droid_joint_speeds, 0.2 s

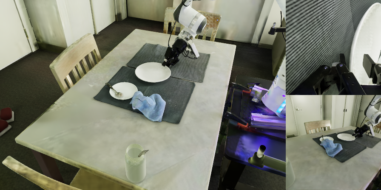R joints -21 46 -12 -106 72 113 -61, 571 -144 29, 32 73 -60, 25 55 80, 35. Camera 264 914 703, 30 -71 -63, -92 -39 0

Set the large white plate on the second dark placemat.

[0.00, 0.00, 0.04, -0.01, 0.03, 0.04, -0.02, 0.59]
